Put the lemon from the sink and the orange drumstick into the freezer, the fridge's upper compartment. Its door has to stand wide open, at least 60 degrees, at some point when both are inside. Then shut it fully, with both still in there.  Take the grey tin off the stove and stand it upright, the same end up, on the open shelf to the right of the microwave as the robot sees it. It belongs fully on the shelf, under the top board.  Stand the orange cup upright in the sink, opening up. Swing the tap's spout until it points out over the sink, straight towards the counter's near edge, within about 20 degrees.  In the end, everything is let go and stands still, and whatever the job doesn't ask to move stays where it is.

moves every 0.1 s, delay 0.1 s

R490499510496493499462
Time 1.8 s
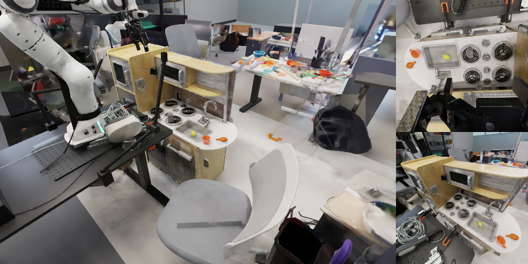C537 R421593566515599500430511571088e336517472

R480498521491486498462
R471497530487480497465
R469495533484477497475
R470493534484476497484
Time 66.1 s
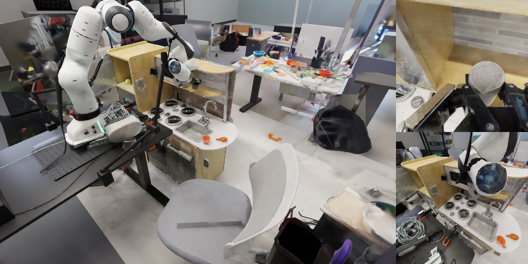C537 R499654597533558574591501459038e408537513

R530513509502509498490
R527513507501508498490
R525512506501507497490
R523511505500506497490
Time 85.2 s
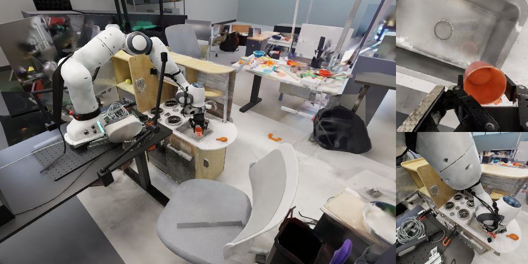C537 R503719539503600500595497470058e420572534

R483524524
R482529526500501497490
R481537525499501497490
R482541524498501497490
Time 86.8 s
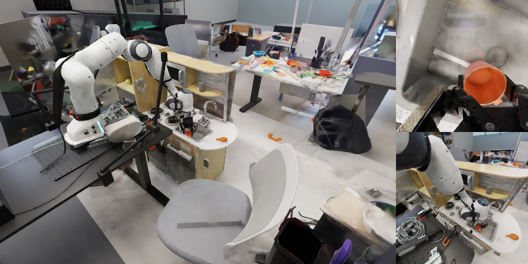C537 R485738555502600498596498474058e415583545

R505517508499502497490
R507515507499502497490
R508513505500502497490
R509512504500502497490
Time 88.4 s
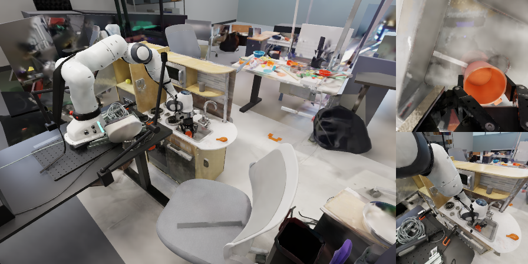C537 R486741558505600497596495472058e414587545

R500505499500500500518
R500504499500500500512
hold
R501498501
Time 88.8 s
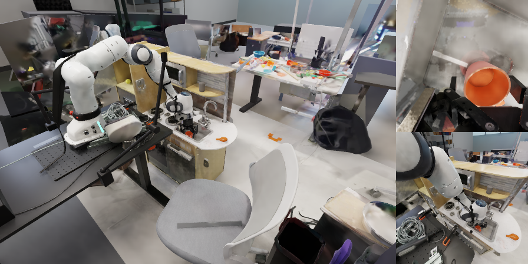C537 R486744557505600497596495472076e415589545

R501496501
R500497501
R498497500
R498497500
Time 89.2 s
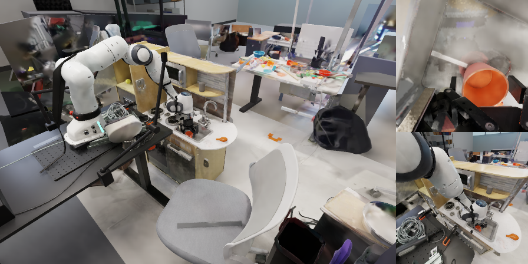C537 R486743557505600497596494472076e415589545

R498497500
R498497500
R497485500500505501500
R496473500500511502500
R495459499500515504500
R492449497501516505500
R490440496503516506500
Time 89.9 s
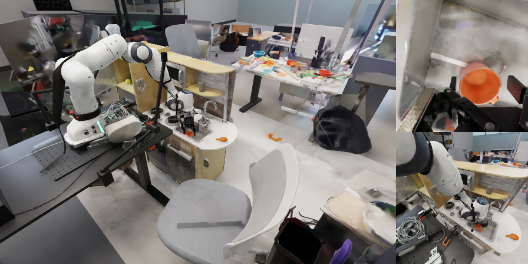C537 R488738558505600498593495463076e414585545

R488435495505516506500
R488429494508516505500
R488425494511517505500
R491421495515517503470
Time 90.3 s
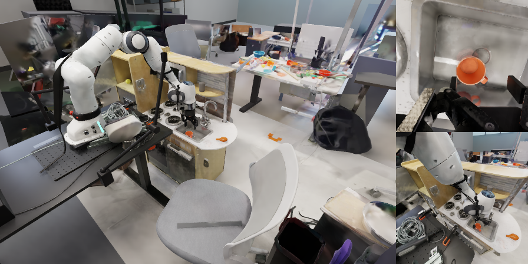C537 R489719558503600503586499448076e412568541

R493418496519517502470
R497422499522516499474
R500427503524513497483
R507438506524510492492
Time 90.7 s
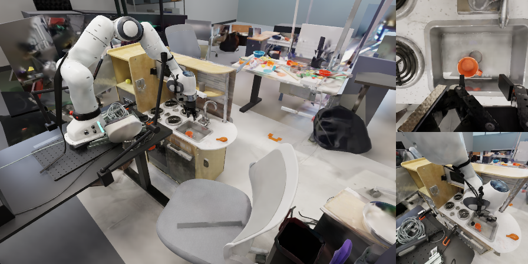C537 R492697557506598521575509434046e411552531

R515448507523509488500
R523463510520507485500
R530475512517505483500
R523487510512503487500
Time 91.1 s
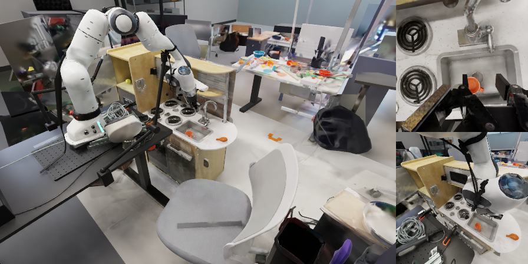C537 R500683560521589541571515431046e411544520

R529496513509501486500
R536503516508500485500
R534507516506500486500
R539515516505499486500
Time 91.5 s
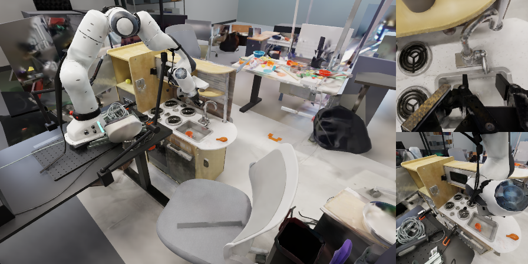C537 R507679564533581549572512432046e414545517

R543521517505498485500
R546524519504497484500
R548527521505495484500
R548530524505493483500
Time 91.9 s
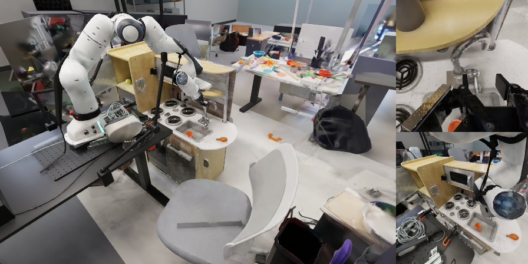C537 R516681567541574553575506434046e419551517

R544528522505493485500
R540530522505491484500
R536529522504490485500
R530526520504490486500
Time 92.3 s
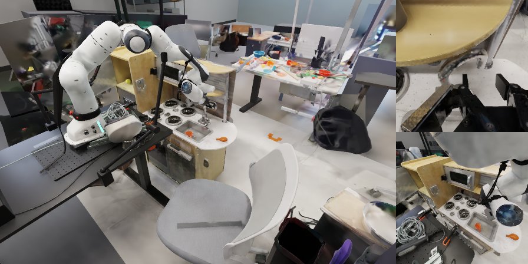C537 R528688574545565561581498442046e425563518

R525525519503490488500
R520522518503490490500
R517519516502490491500
R513516513501491493500
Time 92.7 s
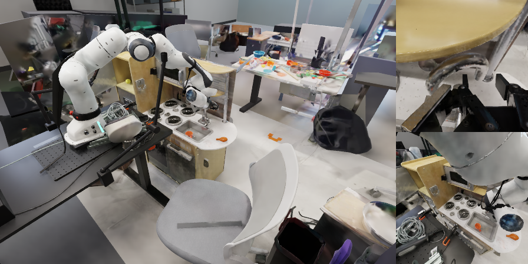C537 R532692578545559567586493449046e428571518

R510515512500491494500
R508514511500491494500
R507514512500490495500
R506514510500491496500
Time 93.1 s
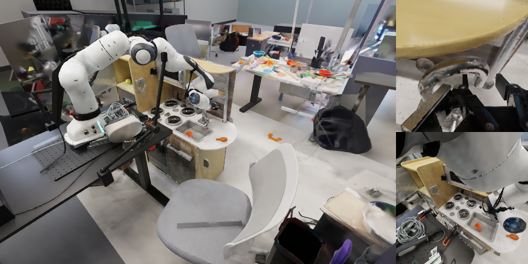C537 R535693581542556571589489456046e429576518

R505515510500490496500
R504515510500490497500
R503514508500492498500
R502512507500495499500
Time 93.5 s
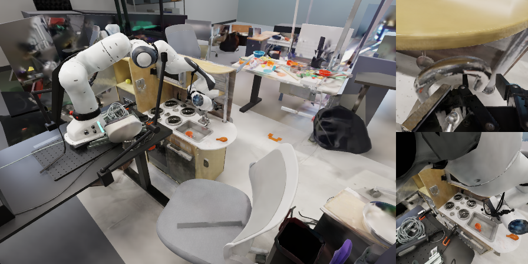C537 R536695582538556574592486463046e430579518

R501511506501497500500
R501509506
R500509505
R500509504
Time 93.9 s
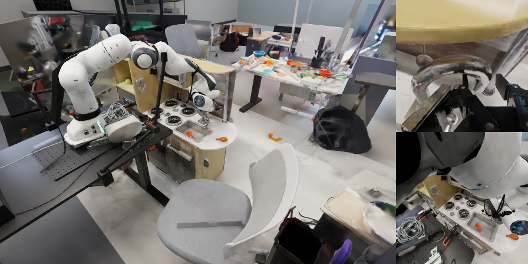C537 R536695583536555575593486466046e430581518

R500509503
R499507503
R500503503
R500500503
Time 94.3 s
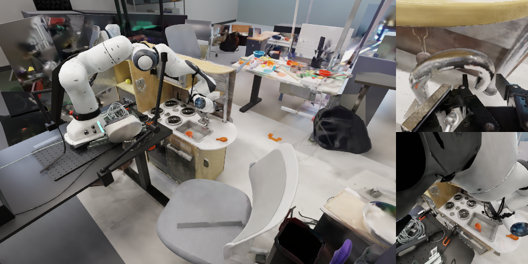C537 R536698583535555576593486467046e431583519

R500498501
R500498500
R500499498
R500499498
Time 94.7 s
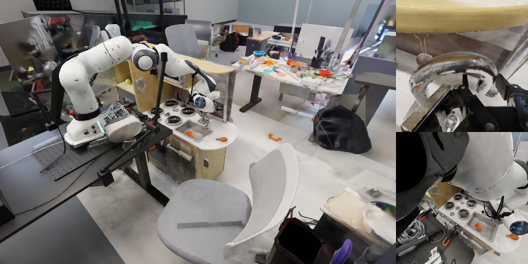C537 R536698584535555576593486467046e430584519

R499499498
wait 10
R500498500
R500498501
R500498501500500500460
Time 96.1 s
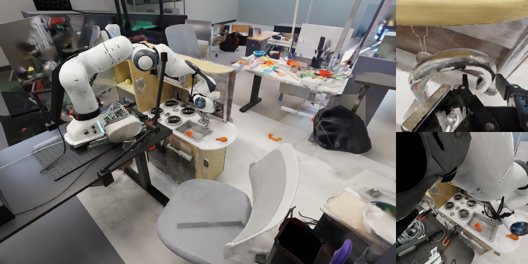C537 R536698584535555576593486467046e430584519

R500498501500500500460
R499499501500500500460
R499500500500500500466
R500500500500500500476
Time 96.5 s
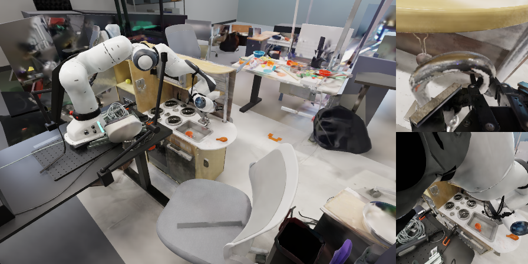C537 R536697584535555576593486467023e430583519

R500501500500500499478
R500501500500500499478
R500501500499500499478
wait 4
R499501494496503501490
R497502488492505502490
R493502478489507504490
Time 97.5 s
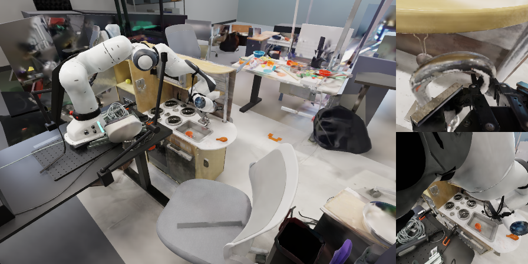C537 R536697584536555575593487465022e430583519

R489502470487508505490
R482502463486509505490
R476502459486509506490
R468502460487508506490
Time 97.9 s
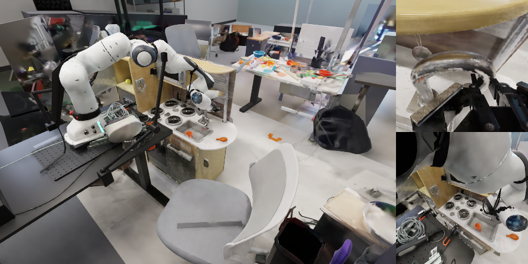C537 R535698578540563566590486458022e429578521

R463502464488508506490
R458501470491507505490
R454501477492505504490
R450500485495503503514
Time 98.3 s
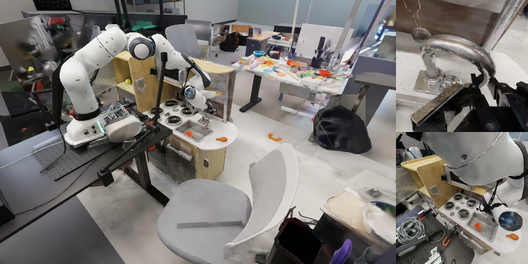C537 R528698568543571555586487450022e426570521

R448500493497501503506
R459500499498499502507
R465498505
R474495509501500501500
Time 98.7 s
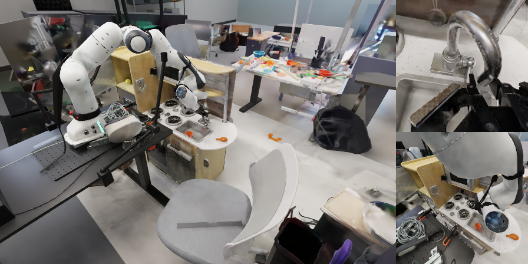C537 R515700565543575551585487449028e423563522

R480494508
R489493505
R493493505
R496493506503502499500
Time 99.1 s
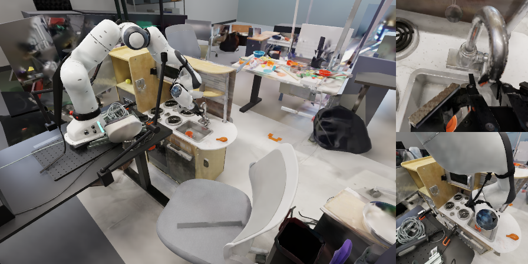C537 R507700567541576551585488449028e421559523

R497494506503502499500
R498494507503501499500
R499494507503501499500
R500494508503501499500
